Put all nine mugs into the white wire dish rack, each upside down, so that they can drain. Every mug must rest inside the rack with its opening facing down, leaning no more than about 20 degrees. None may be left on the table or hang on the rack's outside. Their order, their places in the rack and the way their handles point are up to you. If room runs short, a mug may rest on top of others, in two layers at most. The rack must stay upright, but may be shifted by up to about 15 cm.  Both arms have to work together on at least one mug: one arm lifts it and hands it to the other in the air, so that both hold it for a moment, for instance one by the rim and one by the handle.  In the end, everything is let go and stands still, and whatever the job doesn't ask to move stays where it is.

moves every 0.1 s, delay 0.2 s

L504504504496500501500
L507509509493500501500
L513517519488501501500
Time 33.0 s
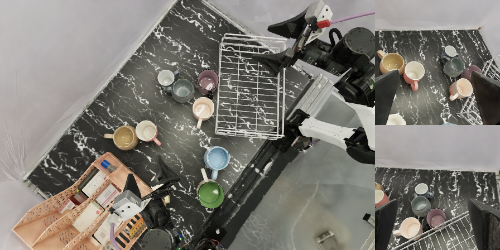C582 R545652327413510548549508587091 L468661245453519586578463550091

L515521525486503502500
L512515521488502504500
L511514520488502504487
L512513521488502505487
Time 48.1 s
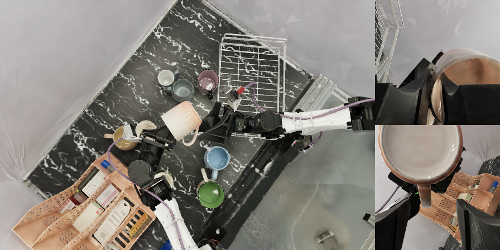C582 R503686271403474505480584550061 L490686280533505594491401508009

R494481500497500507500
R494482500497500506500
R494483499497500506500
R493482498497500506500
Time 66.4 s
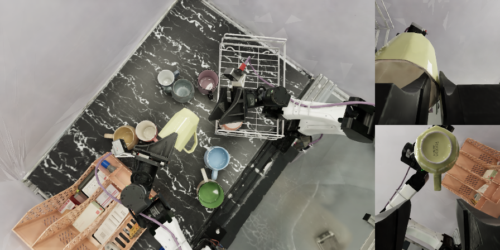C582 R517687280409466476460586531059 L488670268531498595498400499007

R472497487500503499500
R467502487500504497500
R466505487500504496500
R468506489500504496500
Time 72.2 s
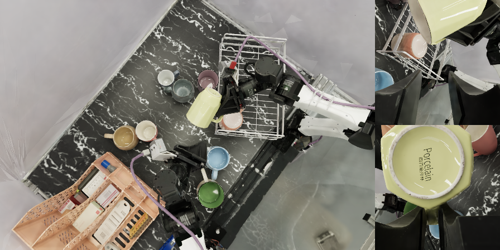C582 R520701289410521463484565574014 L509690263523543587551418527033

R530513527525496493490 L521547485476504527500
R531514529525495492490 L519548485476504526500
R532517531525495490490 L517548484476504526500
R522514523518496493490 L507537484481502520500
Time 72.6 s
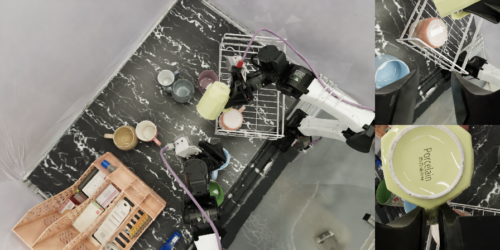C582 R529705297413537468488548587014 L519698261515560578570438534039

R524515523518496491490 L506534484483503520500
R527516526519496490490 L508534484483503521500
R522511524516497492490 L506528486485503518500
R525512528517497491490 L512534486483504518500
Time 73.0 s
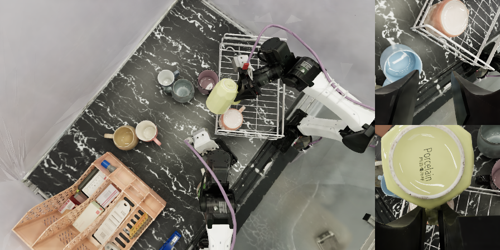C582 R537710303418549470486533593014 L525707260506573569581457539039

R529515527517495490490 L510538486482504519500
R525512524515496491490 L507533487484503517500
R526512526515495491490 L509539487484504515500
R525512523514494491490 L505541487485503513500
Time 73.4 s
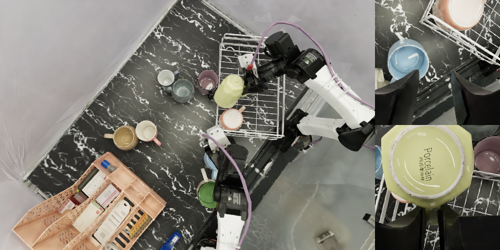C582 R544713311424560476484519597014 L531714259497579561588473540039

R525512524513494491490 L504542488486502511500
R520510519510496492490 L502538488487502509500
R516513514507496493490 L500535487489502507500
R513514510505497494490 L496531487491501505500
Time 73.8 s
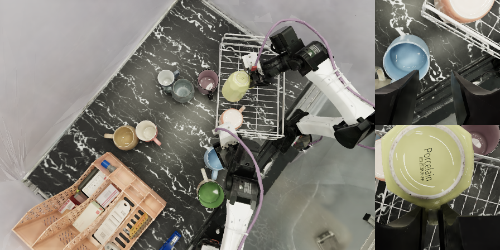C582 R550716317429567479480509598014 L535721259492583555591483539039

R511515509504498495490 L495529487492500504500
R511516509503499495490 L496527488492501503500
R510517506501500495490 L496524489492501503500
R509517504500501495490 L496522488492501503500
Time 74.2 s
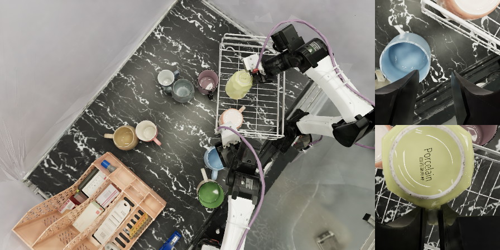C582 R554718320433572481474501596014 L536726259490584553591487538039

R506517502499501495490 L496522487492501503500
R503516500498502497490 L496522486491501503500
R500515500498502498490 L496522486491501503500
R498514499499502498490 L496520486491501503500
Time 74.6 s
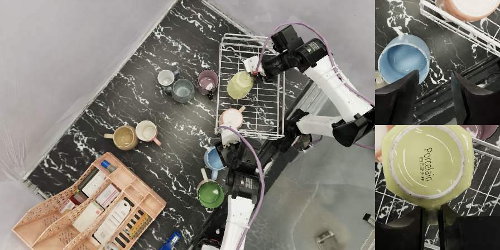C582 R555721321435573481472499596014 L536727259490584553591486538039

R497510501 L496520486491501503500
R498507502500503499490 L496518487492501503500
R499506502499503499490 L497514489494501503500
R500505501499503499490 L497507492496501502500
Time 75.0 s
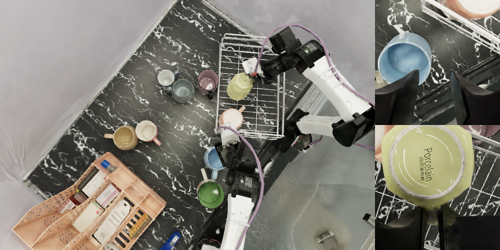C582 R555724320435574481471500596014 L536729258490585551592488538039

R500505501498503499490 L498502495
R500505501498503499490 L499499498
R500505500499503499490
R500503500499503499490
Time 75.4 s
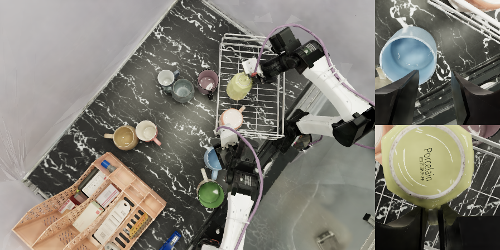C582 R555724321435574481471499596014 L535732256489588547592491538039

hold
L500498501
L500498501
L500498501
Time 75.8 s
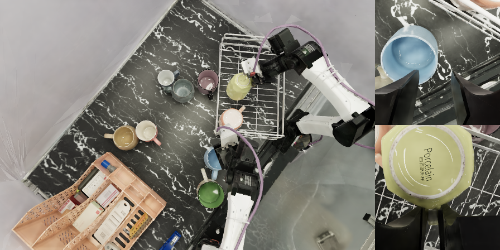C582 R555725321436574482474501596014 L535732256489588547592492538039

hold
hold
hold
hold
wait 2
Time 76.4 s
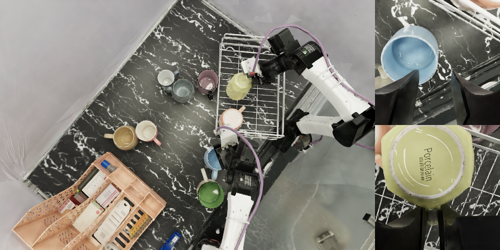C582 R555725321436574482474501597014 L535732256488588547592492538039

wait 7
R498504501 L502506504502500500500
R495508501501500501490 L503513508503500499500
R493517499 L503527509
R491524497502501501490 L503539508
R493520497 L503534506
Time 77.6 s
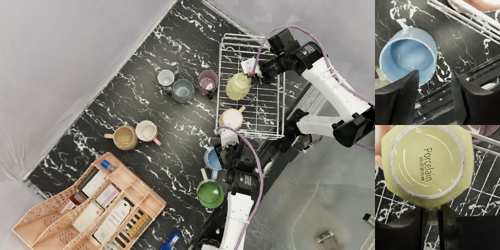C582 R554726321435574482473500596014 L535733257489587548592491538039

R492520498 L503532506500499500500
R491519500502502502490 L503530506
R492522499502502501490 L502531503
R494516500 L501526501
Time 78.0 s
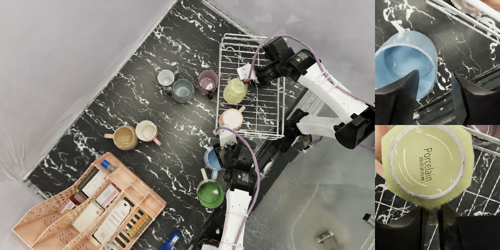C582 R553731318436574481472500596014 L536741257489587548592491538039

R495513501502502501490 L501521502499499500500
R495510502502503502490 L501517503
R496512500 L501518501
R496512499 L500520499
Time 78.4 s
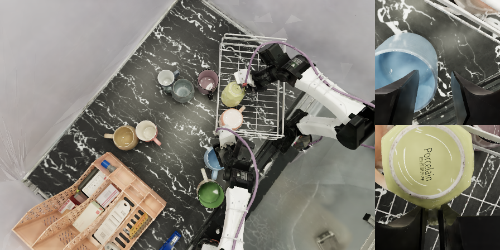C582 R551737316436574482472499596014 L536747258488587549592491538039

R496511500 L500519498
R496510501501501500490 L501516499
R496510501 L501513498
R497509501 L501512498
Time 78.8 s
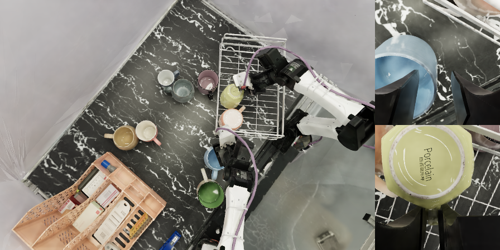C582 R551740315435574482473499596014 L536749258488586549592491538039

R498508502 L500512498
R499507502 L499512497497499500500
R499505503 L499512497497499500500
R499504503 L499511497497499500500
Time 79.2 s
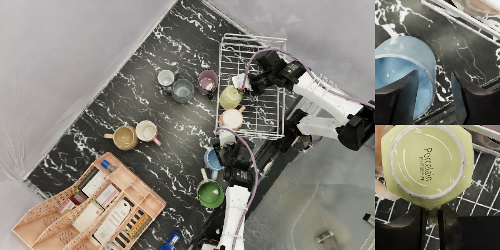C582 R550741314435574482473499596014 L536749258489586549592491537039

R499505502 L499507498
R499505502 L500502500
R499504502
R499503502
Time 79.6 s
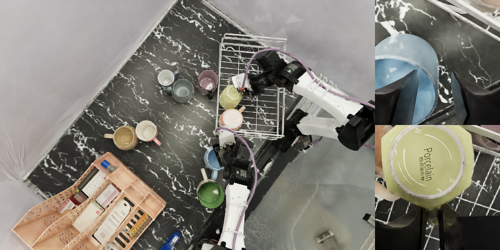C582 R550742315435574483473498596014 L536752257488588547592493538039

R499501501
hold
hold
hold
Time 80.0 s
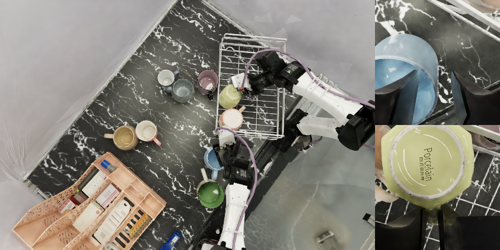C582 R550742315435574484474498597014 L536752257488588547592492538039

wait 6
R501501499499500500530 L500500500500500500461
R501501499499500500530 L500501499499500500461
R504494501499500500527 L500489498499500500475
R508487501 L499476498499501500494
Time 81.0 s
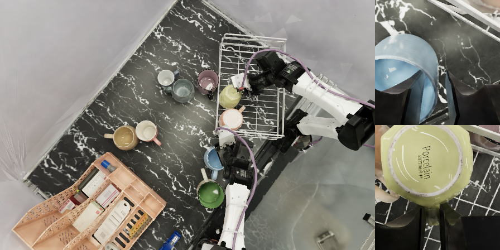C582 R549742315435574484474498597028 L536752257488588547592492538016

R511480499497499500500 L501462498499500497494
R513474497496498501500 L504448502501499493494
R513480495496498500500 L503452504503499494494
R517476494496498500500 L500448506508496489494
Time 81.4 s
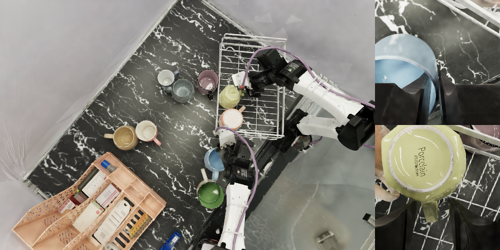C582 R549739316434573484474498597042 L537749256490589544592492538006

R519470494497498499500 L495444507511492484494
R511456491493504504500 L493436507515490479494
R501448485489508508500 L492427511519489477494
R489448476486511512500 L493427510521489476494
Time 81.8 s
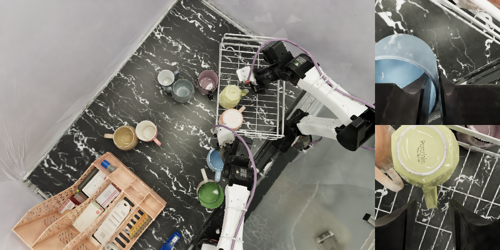C582 R552732318433572483475499597042 L537742257496590543589483543006

R481449473483513514500 L494432508520490476494
R479461469479514513505 L492435507520490475494
R478469468477514513505 L490437506520491475494
R479473470476514513507 L489437508521491475494
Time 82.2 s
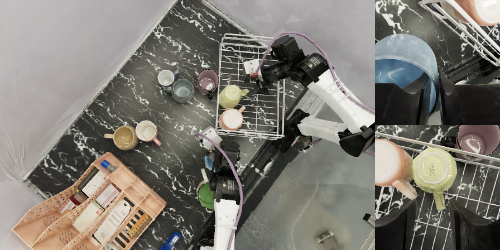C582 R550720315425564485483503598042 L533730258505585553579464550006

R480476471476514512505 L488437509522492475494
R479475476477515512508 L489436513524493475494
R478474481479516513505 L489435516525494475494
R478474483478517514507 L488434518526495476494
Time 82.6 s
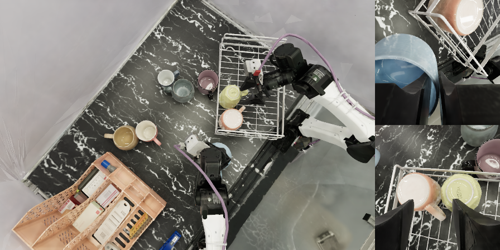C582 R543711304415550483494523597052 L526717259514575564559441555006

R478474486478517515505 L487431520528496476494
R479473488478517516500 L485431521528497476494
R479471490478517517500 L484431522529498476494
R480471492478517517500 L483429521530500477494
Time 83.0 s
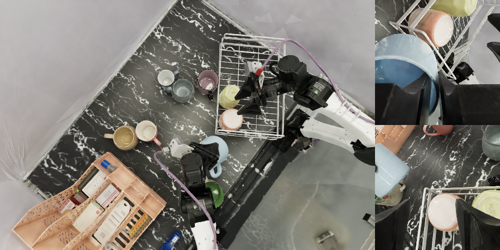C582 R537705295408535482499543590060 L518707263520563575538424553006

R480470494479517518500 L482429521531501478494
R485475501484515514500 L490440515526504484494
R487476503485514514500 L490441513525505485494
R488476503485513514500 L488440511525506486494
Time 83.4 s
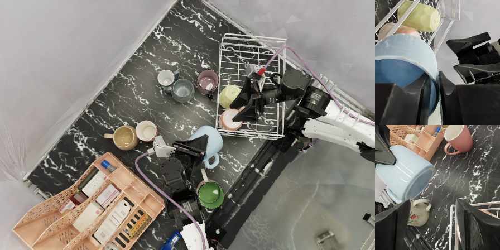C582 R532700288403519485500562579060 L509696269523544587517410541006

R489480502486512514500 L487440509525506487494
R490479501486511514500 L481437507526506489494
R491477503486512515500 L479433505527506490494
R492477503486512515500 L480431503527507491494
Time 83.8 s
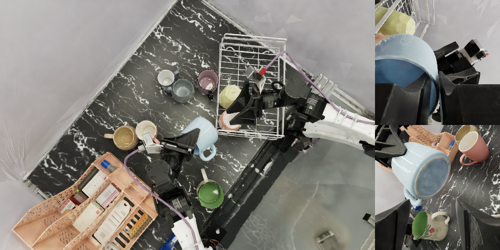C582 R529696285401508488498573568060 L502690273526530592502405531006

R491477502484512516500 L475432503526506490494
R491477503482512517500 L473433502525506491494
R492479506485512515500 L481436499523506494494
R492477506483512516500 L487441496521506497494
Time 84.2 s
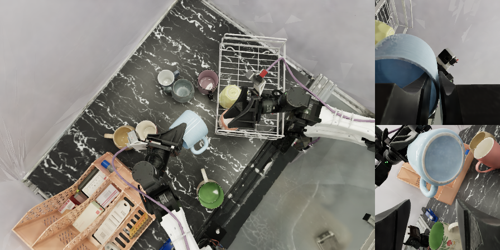C582 R527693281400497492492582557060 L492684277527516595487403520006

R491476505481512517500 L492445494519506499494
R488478502482510515500 L499449493517506502494
R487480503484510513500 L502453492516505504494
R488479506488510511500 L505457491514504505494
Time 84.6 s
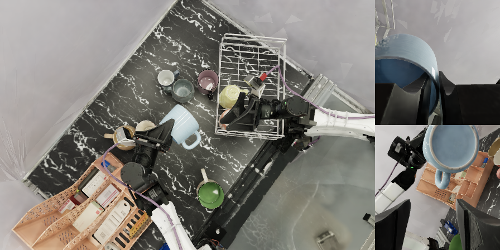C582 R525689278401486496486588546060 L485681279528507596477404514006

R491481508491509510500 L506458491513504506494
R493484509494508507500 L506460491512503506494
R493487510496507505500 L505461492512503506494
R492490508498506504500 L504464492512502506494
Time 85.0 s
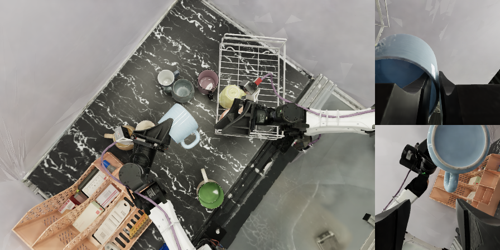C582 R520687274402478500480592535060 L484678279530503595475404511006

R491489507498506504500 L503473493509501505494
R491488505499505504500 L502483495506500504494
R494485506499505504500 L502490496503500502494
R497482508499506505500 L502492497
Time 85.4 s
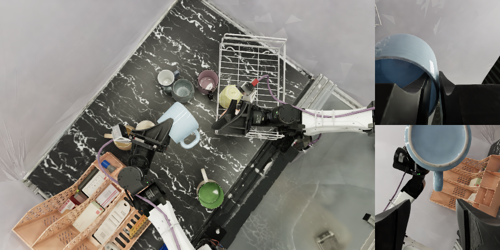C582 R518688274402479502481592533060 L485671278533497594479402504006

R499482509500506505500 L501494498
R499484509500506505500 L501495498
R499485509500505505500 L500496499
R499485509500505505500
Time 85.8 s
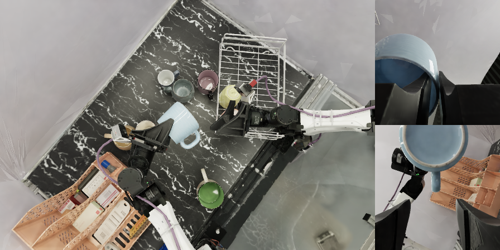C582 R517688273402479502481593533060 L485670278533496594480402502006

R499487508500505504500
R499491506500504502500 L499503501
R500497504 L499504501
L499503501
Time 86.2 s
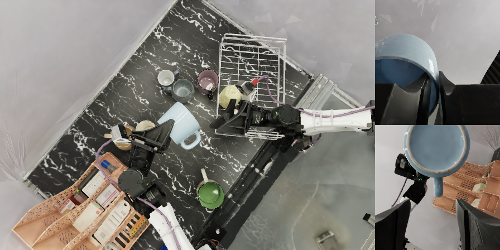C582 R517685275403475505478592533060 L486668277533495594481402501006

R500503500 L499504501
R500503499 L499503501
R500503499 L499503501
R500503499 L499503501
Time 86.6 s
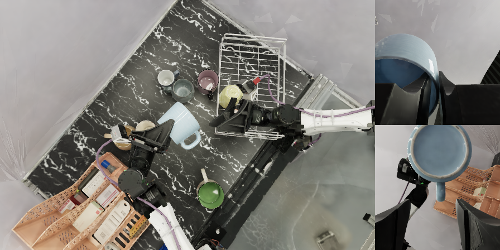C582 R517683276404474507478592533060 L486668277533495594481402501006

R500503499 L499503501
R500503499 L499503501
R500503499 L499503501
R500503499 L499503501
R500502500 L499502501
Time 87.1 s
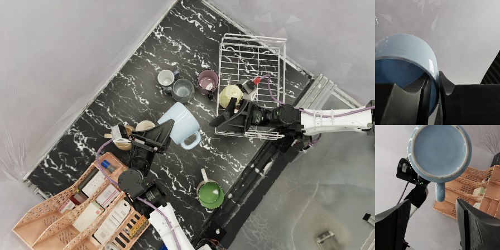C582 R517683276404474507478592533060 L486668277533495594481402502006

R500503500 L499502501
R500502500 L500502501
hold
hold
hold
